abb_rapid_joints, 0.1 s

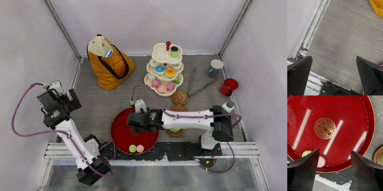R joints 80 92 74 -48 27 49, 110 38 141, 50 28 -82, 45 -89 -3, 59. L joints 39 44 60 -57 10 9, 178 418 248, 69 33 -65, 43 -90 -1, 86. Camera -185 -6 963, 50 4 -86, 1 -100 -4
T_ROB_R: MoveAbsJ [79.9,92.3,73.9,-47.8,26.7,48.7], vmax, fine, tool0;
T_ROB_R: g_MoveTo 58.8;
T_ROB_L: MoveAbsJ [38.6,43.7,59.7,-56.6,9.9,9.0], vmax, fine, tool0;
T_ROB_L: g_MoveTo 85.8;

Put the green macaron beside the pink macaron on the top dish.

T_ROB_R: MoveAbsJ [88.2,106.1,83.1,-53.7,28.4,65.2], vmax, fine, tool0;
T_ROB_R: g_MoveTo 58.2;
T_ROB_L: g_MoveTo 85.9;
